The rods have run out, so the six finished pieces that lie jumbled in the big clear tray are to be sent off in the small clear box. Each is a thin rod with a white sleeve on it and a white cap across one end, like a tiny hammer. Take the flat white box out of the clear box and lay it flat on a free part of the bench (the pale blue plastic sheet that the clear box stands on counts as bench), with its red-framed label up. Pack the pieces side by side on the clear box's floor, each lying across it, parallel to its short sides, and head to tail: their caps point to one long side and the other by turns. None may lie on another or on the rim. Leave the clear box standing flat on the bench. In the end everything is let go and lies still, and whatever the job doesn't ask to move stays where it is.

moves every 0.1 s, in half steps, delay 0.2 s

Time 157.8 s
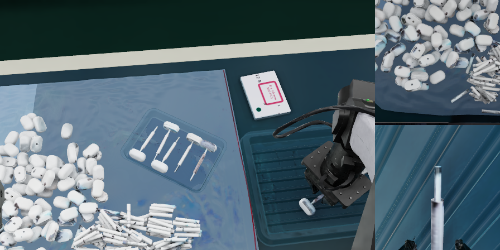C559 R560697329497600499559500419022 L435624300496589545600500509094

R500500500
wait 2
R500500502500500500495
R500500502500500500495
R500500502500500500490
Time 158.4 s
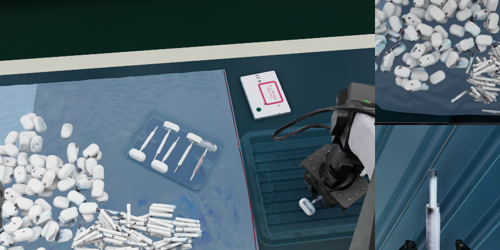C559 R560699328497600497559499419021 L435624300496589545600500509094

R500500500500500500491
R500500498498500500493
R502500496498500498495
R503500494496500498495
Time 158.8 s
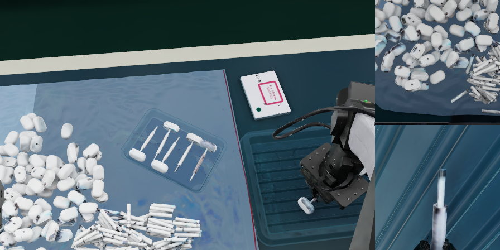C559 R559699329496600499559501419008 L435624300496589545600500509094

R503500494498500498495
R502500496
hold
hold
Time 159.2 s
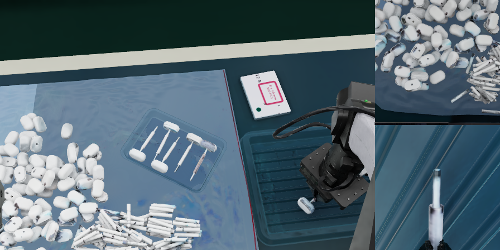C559 R559699329496600498558501419005 L435624300496589545600500509094

R502500498498498498505
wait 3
R502480498
R502462498
R490430501498494498500
R475400511502492500500
R448406521506488501500
R419420522506482501500
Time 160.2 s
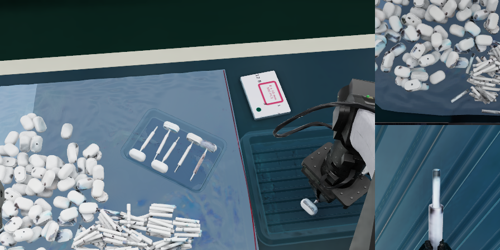C559 R560695328497600495559497419005 L435624300496589545600500509094

R406436518506480503500
R405448524508482503500
R411456527508488503500
R412466529508490503500
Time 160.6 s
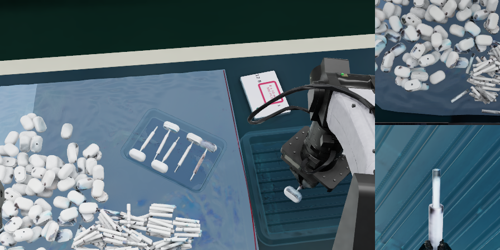C559 R549688332499600494569496428005 L435624300496589545600500509094

R410474529506490503500
R409486527504488504500
R411492525502490504500
R409490525502488504500
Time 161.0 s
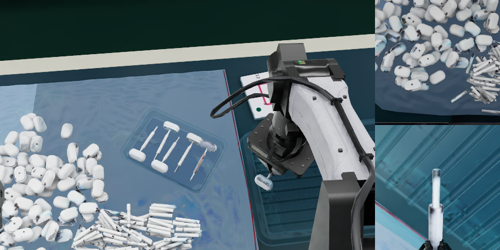C559 R536684336500600498576499435005 L435624300496589545600500509094

R407488526502488502500
R407486526502488502500
R413488521502490502500
R424490516500492504500
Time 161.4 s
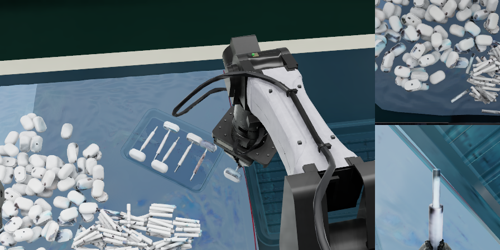C559 R522685341500600498583499444005 L435624300496589545600500509094

R436490513500494504500
R447490510
R455490505500498504500
R459488504
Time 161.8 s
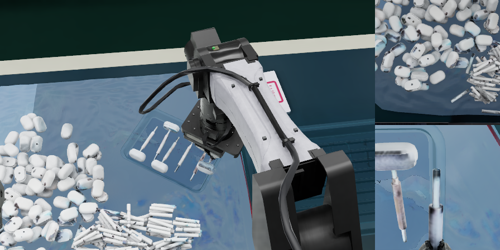C559 R511685344501600499587499451005 L435624300496589545600500509094

R463488504500500502500
R465490504
R468490503
R470492501500502504500
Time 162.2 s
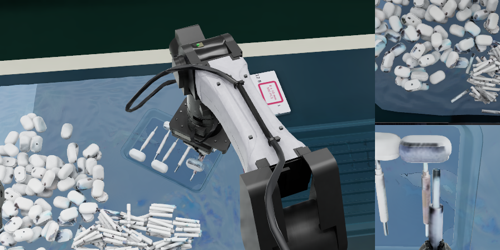C559 R507685345501600499589499454005 L435624300496589545600500509094

R470490503
R472490503
R476490501
R480492498
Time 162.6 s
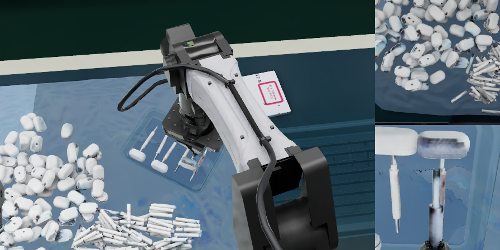C559 R504685346501600499589498455005 L435624300496589545600500509094

R482492496
R484492498
R484492498
R484492498
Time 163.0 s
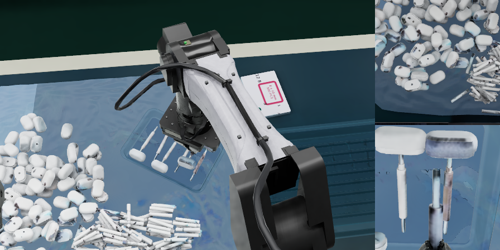C559 R503685346501600499589498455005 L435624300496589545600500509094

R488494499
R492498499
R494498499
R496500500
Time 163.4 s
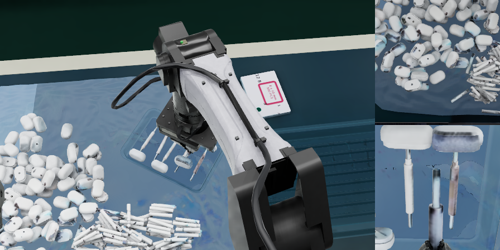C559 R502684346501600499588499453005 L435624300496589545600500509094

hold
hold
hold
hold
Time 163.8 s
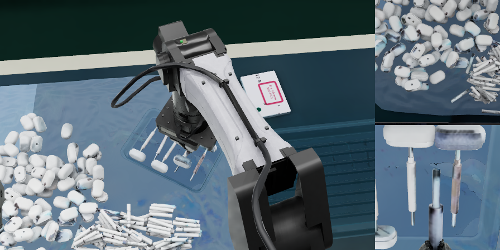C559 R501683346500600499588499453005 L435624300496589545600500509094

hold
R498518500500500500508
R496530500502502500500
R496534500
R494538499
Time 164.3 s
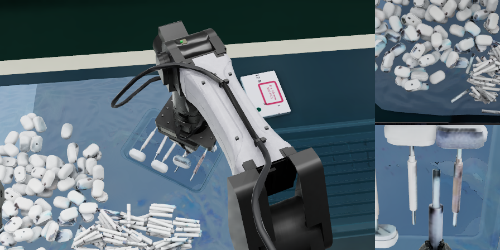C559 R501684346500600499588499453005 L435624300496589545600500509094

R492532503504502500500
R491532505506504501500
R494530503
R494526503
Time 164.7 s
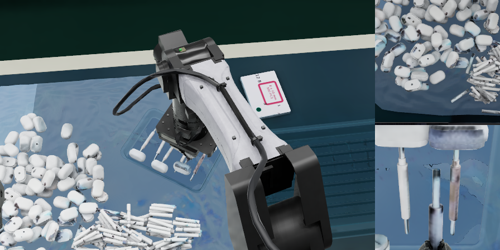C559 R501688345501600497588498452005 L435624300496589545600500509094

R495522506
R495522506
R496524504504500500500
R496520502
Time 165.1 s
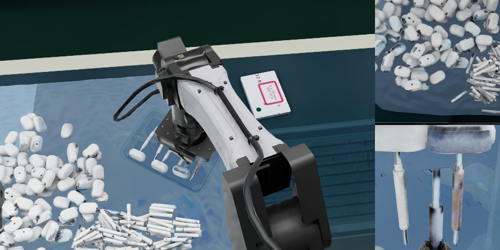C559 R501691345501600498587498451005 L435624300496589545600500509094

R496514504
R496514502
R498512502
R498512502
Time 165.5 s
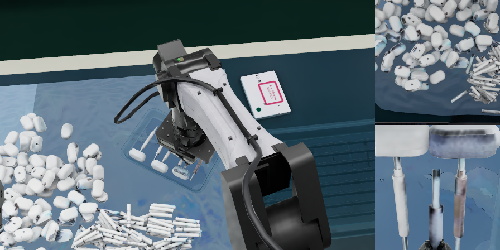C559 R501692345500600498587499451005 L435624300496589545600500509094

R498510502
R498504502
hold
hold
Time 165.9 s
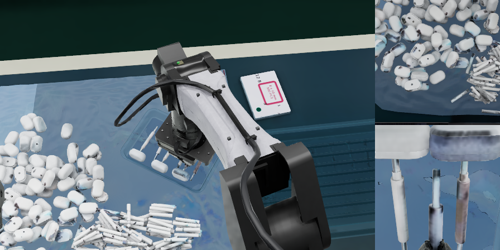C559 R501694345500600498587499451005 L435624300496589545600500509094

hold
hold
hold
hold
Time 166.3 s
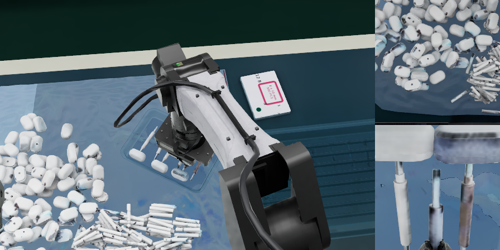C559 R500695345500600499587499451005 L435624300496589545600500509094

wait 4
R500502500
R500506502
R500510502
R500514504
R500518504
R499520506
R499520506
R501522506
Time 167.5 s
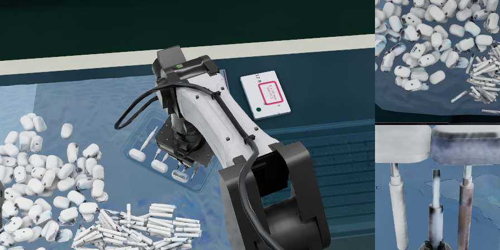C559 R501696345500600499587499451005 L435624300496589545600500509094

R502520504
R502518504
R502516502
R502516502
